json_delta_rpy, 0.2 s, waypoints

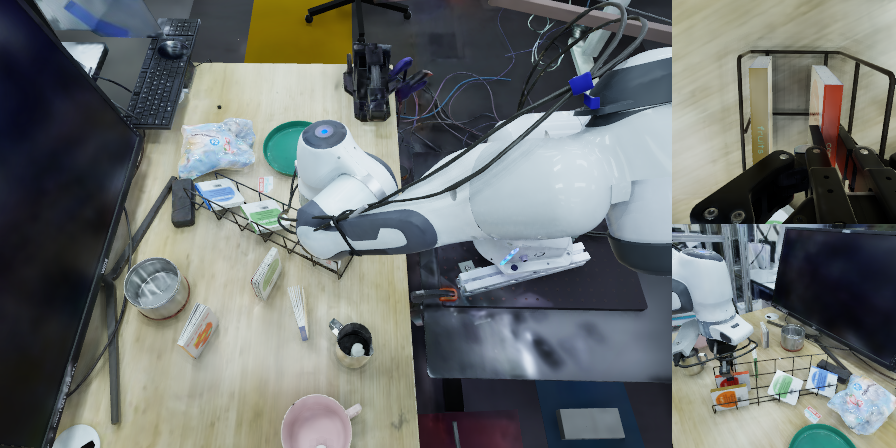R 409 50 96, 2 3 -100, 45 89 3, 14. Camera 367 506 972, 2 -50 -87, -100 -3 0

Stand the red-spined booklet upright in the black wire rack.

{"arm": {"position": {"x": -1.9, "y": -0.9, "z": -0.9}, "rotation": {"roll": -0.1, "pitch": 0.1, "yaw": 0.0}, "grip": 0.00}}
